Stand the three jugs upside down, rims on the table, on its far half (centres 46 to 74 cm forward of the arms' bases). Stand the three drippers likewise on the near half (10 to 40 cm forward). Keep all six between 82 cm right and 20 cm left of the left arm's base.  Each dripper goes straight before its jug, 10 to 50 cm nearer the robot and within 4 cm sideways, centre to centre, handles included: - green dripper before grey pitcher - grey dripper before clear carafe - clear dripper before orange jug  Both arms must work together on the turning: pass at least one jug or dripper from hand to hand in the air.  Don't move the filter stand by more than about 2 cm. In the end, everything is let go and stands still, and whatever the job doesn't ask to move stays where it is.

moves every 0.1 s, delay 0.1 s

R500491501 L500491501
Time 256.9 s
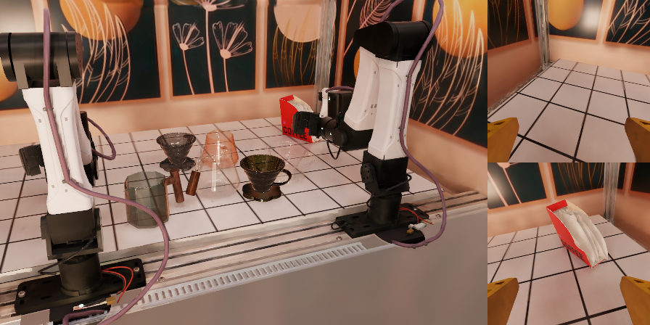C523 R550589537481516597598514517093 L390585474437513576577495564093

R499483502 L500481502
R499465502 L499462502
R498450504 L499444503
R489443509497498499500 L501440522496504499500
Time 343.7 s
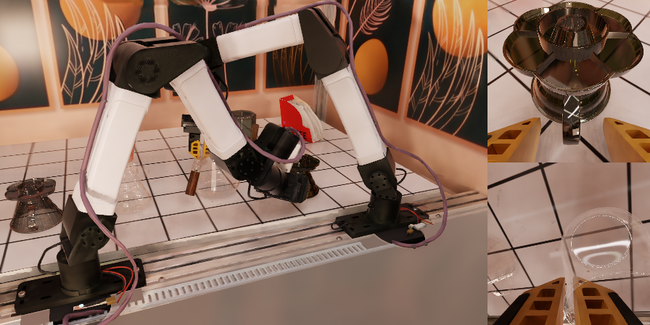C523 R474594480488599498599513510006 L526608472540554574588500452053

R501499500500500500495
R500491500 L498496497
R500482501 L496493492
R498467502501500503495 L492487486
R497452503502499506495 L490482482
R492446506505498516495 L484476481499498495500
R491445509507497524495 L478475481497496492500
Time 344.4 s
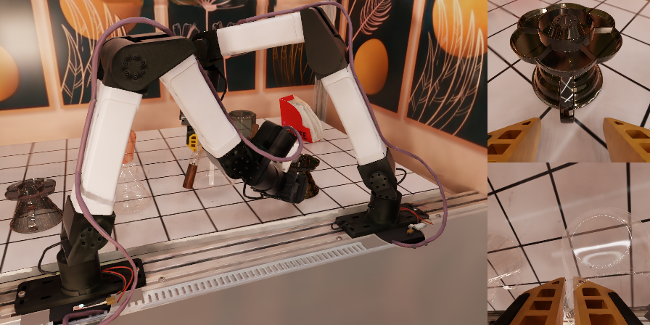C523 R473590481486599499599514510006 L525606467541554573587501450053

R488442511509495532495 L471474481493494487527
R481436514511494539495 L468474481491493483527
R474435520513494544495 L467476481489494480514
R469436523515494545495 L467480482487494479500
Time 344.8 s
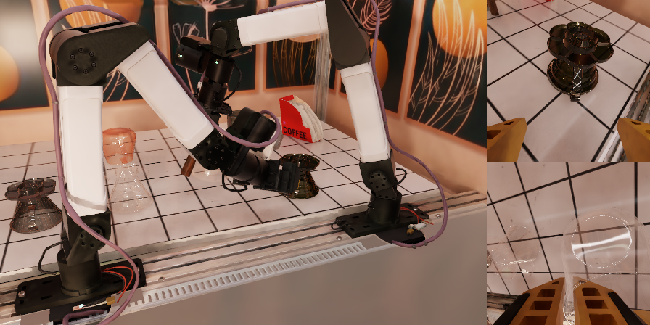C523 R473581481467594502593533514006 L515596459545551573588487454079

R467438523516494546495 L468483486486495478500
R464435522517493548495 L466485491485494478500
R463432523517493550495 L464486494485495479500
R463426523519493552495 L465485494485496479500
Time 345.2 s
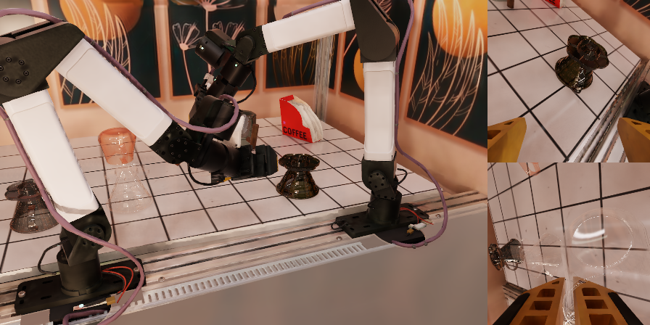C523 R470578484440580507579557520006 L503588455552547572585464462080

R462422524520493554495 L464486495485497478500
R463418523521493555495 L465487495485498478500
R464415523522493556495 L465491496484498479500
R466412522523493556495 L467492498484500480500
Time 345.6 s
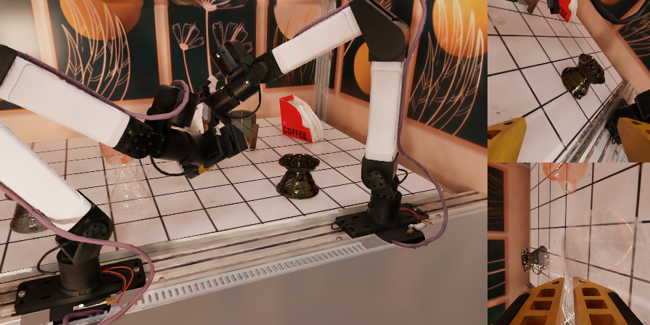C523 R464577489418557509557578527006 L489581455556540572576441473080

R471415519522494554495 L468492500483501480500
R477424516520494550495 L468492500483502479500
R487431511518494545495 L469489499484503478500
R493432508518495542495 L469485499485504477500
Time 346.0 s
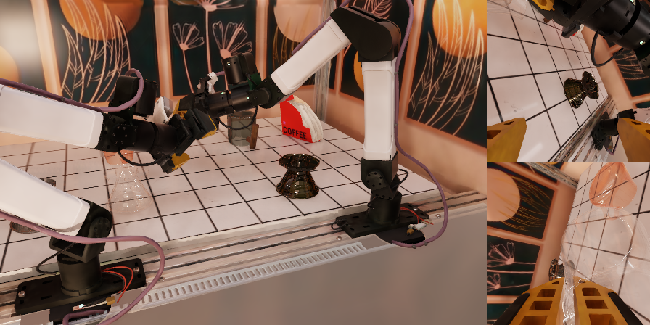C523 R457572493404525510527588538006 L475576458558536573564424487080

R499431504517496538495 L470480501486505476500
R503432502517496536495 L472473503487505475500
R504436501515497530495 L474464508490506475500
R505442502513498525495 L474458514492506475500
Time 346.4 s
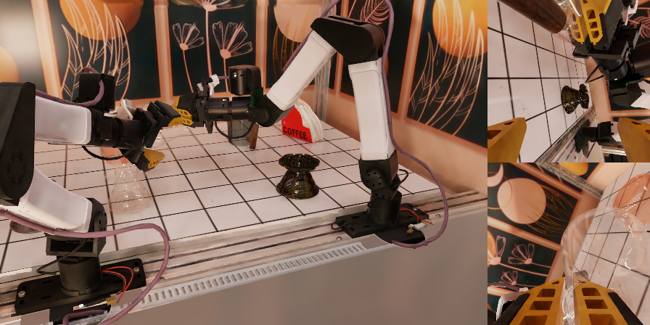C523 R455568494400505508508590544006 L460573461560532573546411501080

R505448502511499520495 L472463517492506476500
R505452502510500517495 L471468518493506477500
R505457503509500515495 L472470517495506479500
R505459503508500515495 L472469517498505481500
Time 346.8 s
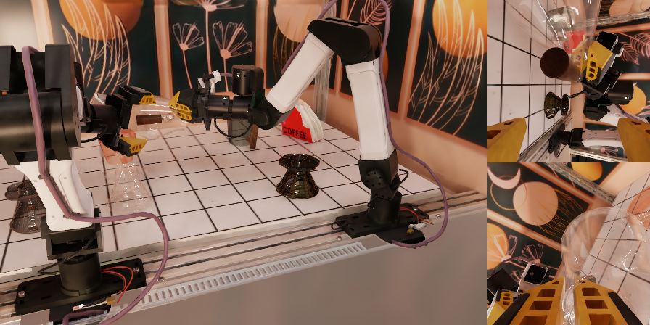C523 R455565494400497506501588547006 L448567468564527572524404514080

R505461503508500514495 L482470521501505485500
R503464502507500512495 L490475524503505488500
R502470500506500510495 L504480524504505492500
R501474499505500508495 L512482524506504495500
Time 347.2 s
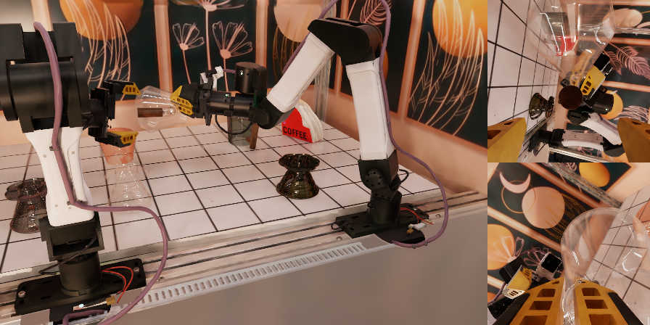C523 R456561495401492506496587549006 L442564473567521571510402519080

R501478499504500507495 L515482522507503498500
R500483500503500505495 L513485522507501499500
R500489500502500503495 L507489520505499500475
R500494500 L504490519504499500475
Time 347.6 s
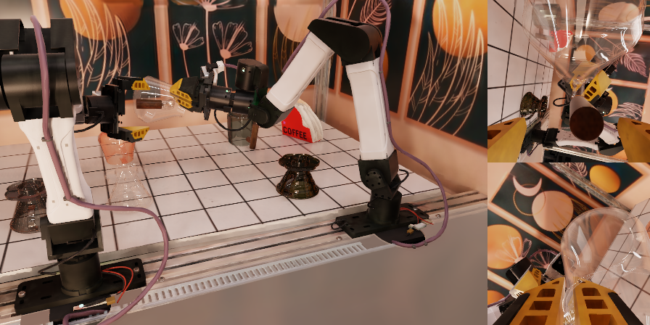C523 R456556495401486506491585552006 L447563477571517569507402518080

R501498500 L501491515504499500486
L498490513504499500500
L497489511505499501500
L497490510504500501500
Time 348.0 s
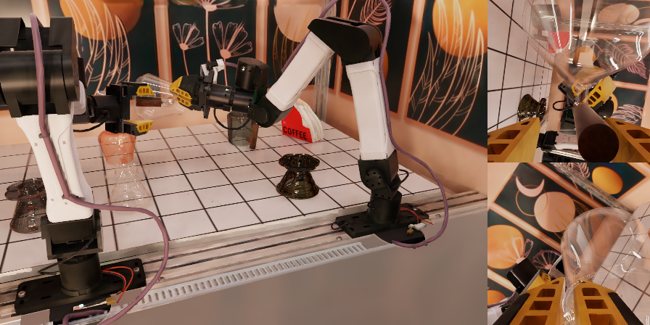C523 R456555495401484505489584553006 L449563480570517569506402518055

L497490509504500501500
L498490509504500500500
R500502500 L498491507504500500500
R500503500 L499493505503500500500
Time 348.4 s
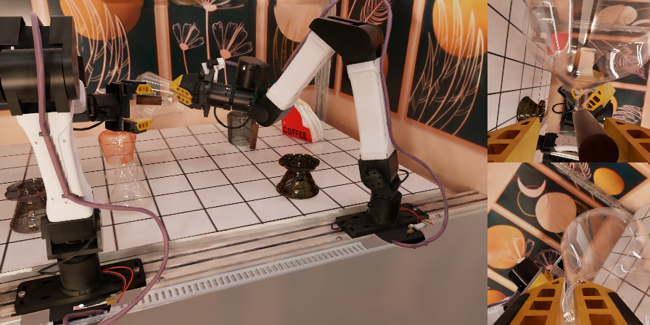C523 R456554495402483505489584553005 L448562481570516570506401516055

R500504500 L500495503
R500504500 L500497501
R500503500
R500503500
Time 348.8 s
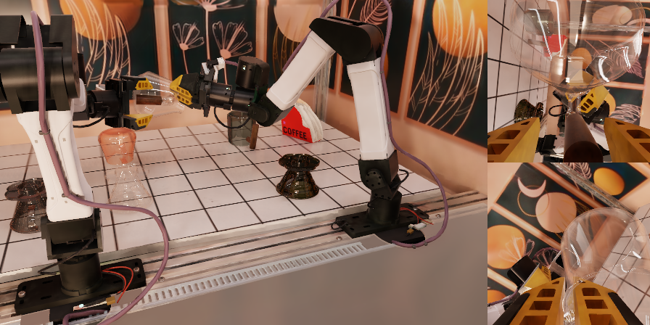C523 R456554495402483505489584553005 L448560482570514570506401513055

R500503500
R500503500
R500503500
R500502500
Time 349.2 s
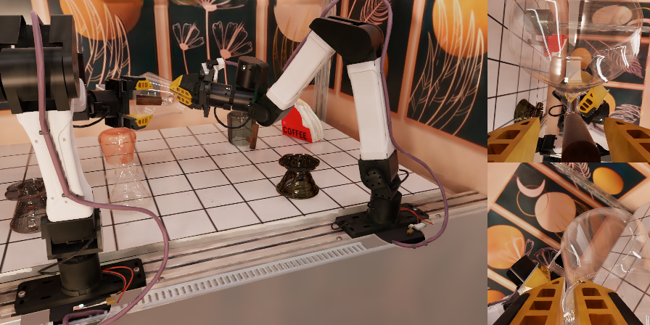C523 R456554495401484505489584553005 L448560482570514570506401513055

hold
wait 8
L500502499499500500460
L500502499499500500460
L500502499499500500465
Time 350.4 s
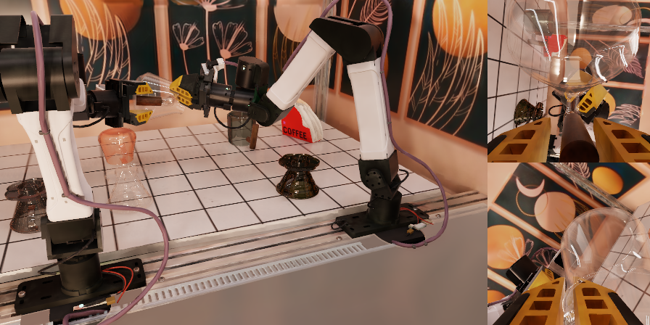C523 R456555495401485505490584553005 L448560482570514570506401513028

L500502499499500500480
L500502499499500500480
L500502499499500500480
R500500500500500500537
R500500500500500500537
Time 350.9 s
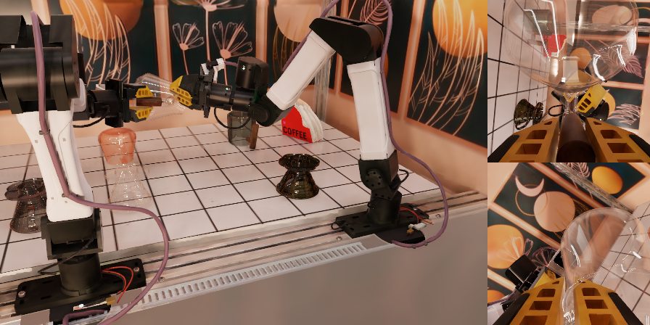C523 R456555495401485505490584553011 L448560482570514570506401514021

R500501500500500500524
R499507501 L500497501503500501490
R498507501 L500496501503500501490
R498507501 L500497501503500501490
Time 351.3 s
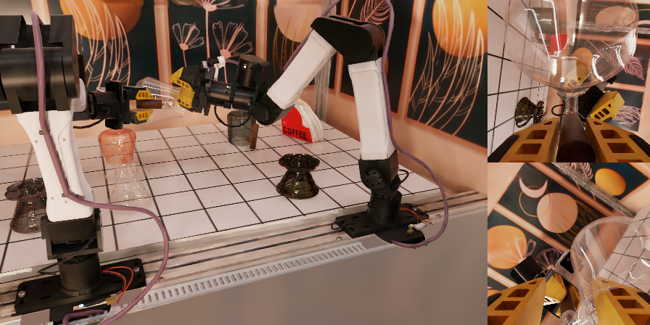C523 R456553495402483505488584553041 L448561482570516570505402517021

R501508501 L492495502503500502490
R503509501499500498500 L484493502504500502490
R506510501 L474489509506498507490
R508510502 L466485516509495512490
R511508502 L460479523512492519490
R512505500 L457477525514490525490
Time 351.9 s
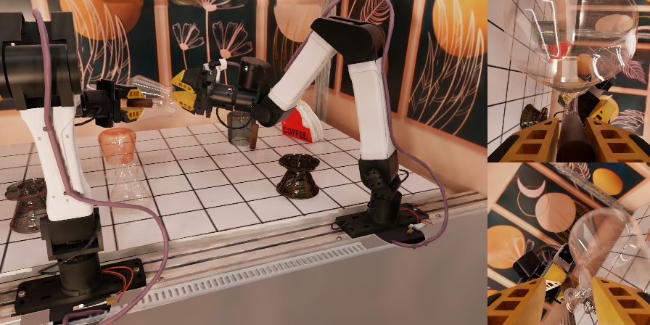C523 R458555495401484506489584553041 L441560485566517573511402514021

R514503498 L451482526513488529490
R515502498 L447489525511487532490
R517502498 L444498522509487534490
R518504498 L442504520507488535490
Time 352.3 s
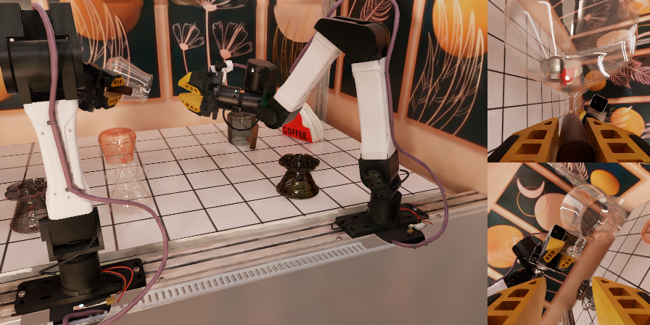C523 R461556495401484506490584553041 L429555492554522581532405505021

R518504497 L441509517505489537490
R518504496 L439512515504490538490
R518504496 L438516511502492539490
R518504497 L437519509501493540490
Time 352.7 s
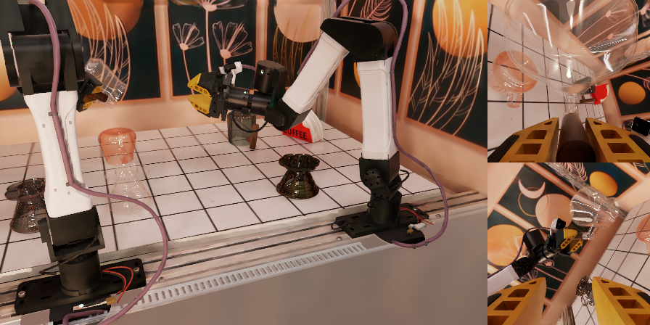C523 R467557495401484507490584553041 L412559497535534587560421507021

R517503497 L436523506498495540490
R516504497 L436527504497496540490
R514504496 L436532501495498540490
R514505496 L435536498493499540490
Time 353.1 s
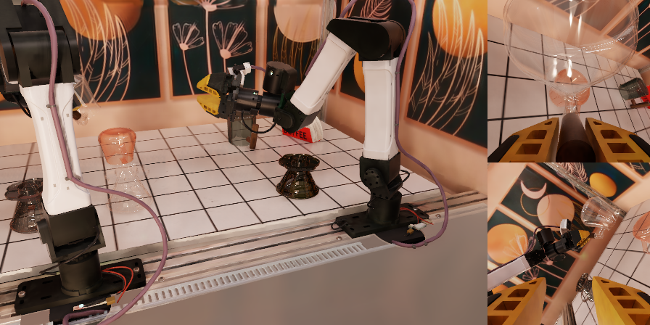C523 R473557495402484507490584553041 L392572498513549586586451515021

R513505497 L438537496493500538490
R512505497 L440536496493501537490
R511504497 L450532498495502531490
R510504496 L459531499497503526490
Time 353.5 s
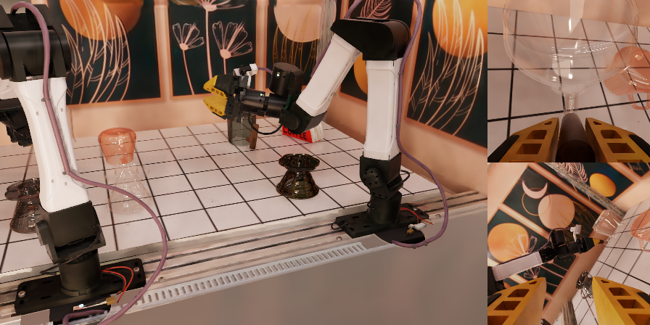C523 R476558495402483506489584553041 L377588495496561579596481519021

R510504497 L472528501500502518490
R509505497 L481528502502501512490
R508506498499499498500 L487522502504500508490
R507506497 L489515504505500506490
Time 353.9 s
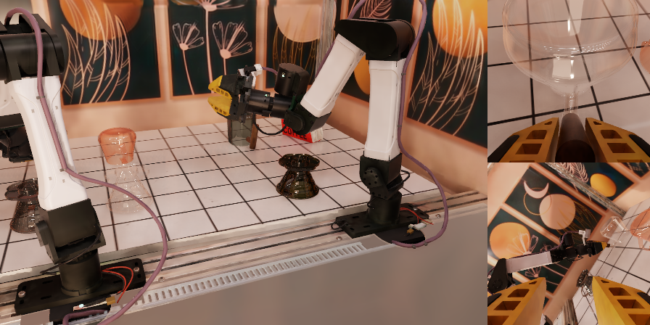C523 R479558494402483506489584553041 L371600494489565576599497517021

R505505498 L490506504505500505490
R504505498 L491503502504499503490
R502506499 L493502500503499502490
R502506499 L493502499
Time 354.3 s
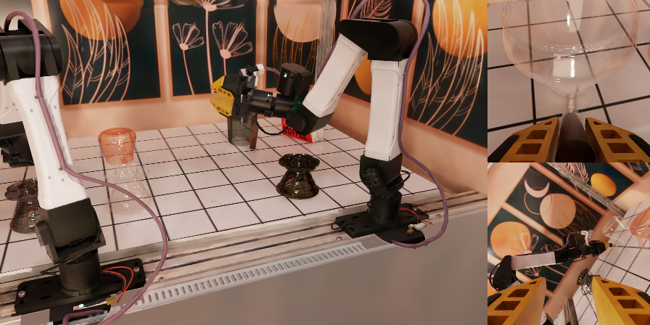C523 R480557494402483506489584554041 L370602495488562577599500516021

R502506499 L493502499
R502506499 L493502499
R501505500 L494501500
R500503500 L497500500
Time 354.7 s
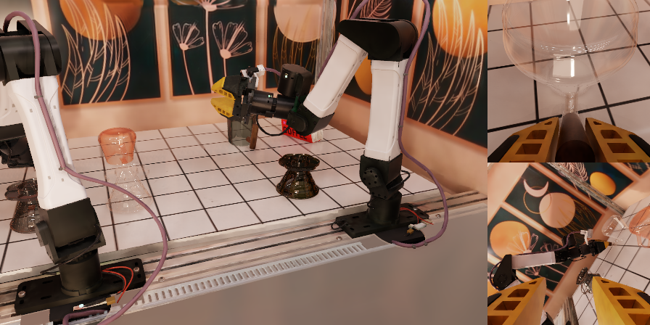C523 R481558494401484506489584553041 L368602494486561578599501517021

R500503500
R500502500
R500502500
R500502500
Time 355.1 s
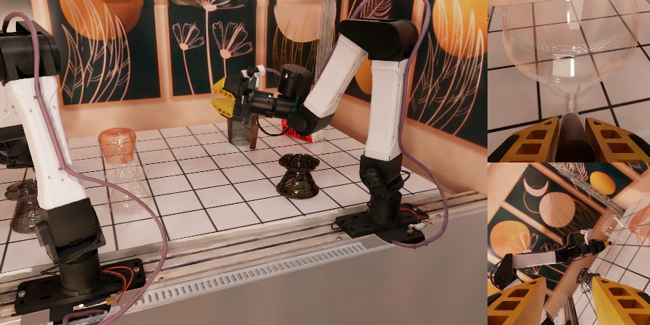C523 R481558493401484505489584553041 L368602494486561578599501517021

R499503501
R499504501
R499503501
R499503501
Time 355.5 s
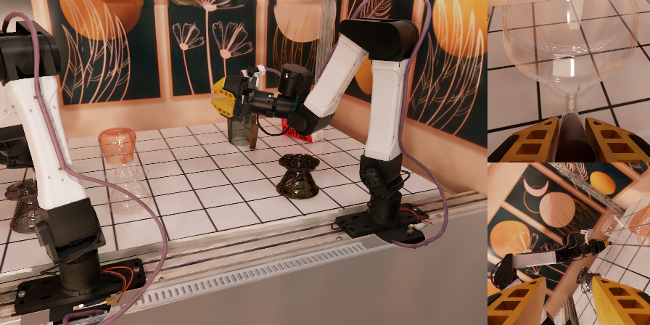C523 R481558493401484505489584553041 L368602494486561578599501517021

R500502501
hold
hold
L501500500500500499534
L501500500500500499534
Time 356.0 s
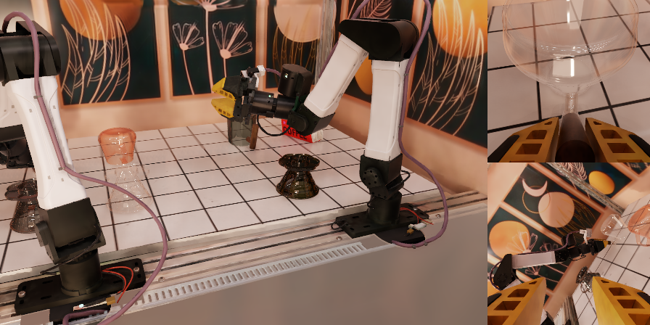C523 R481559494401485506490584553041 L368602494486560579599501517024

L501501500499500499526
L501504498
L501505497497499498500
L501504497497499498500
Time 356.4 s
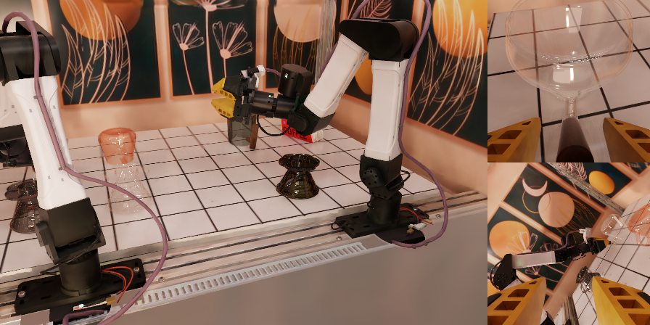C523 R481559494401485505490584553041 L368601495486559580599502516053

L501504497497499498500
L502496491497499498500
L502488485
L503470475
L505452467
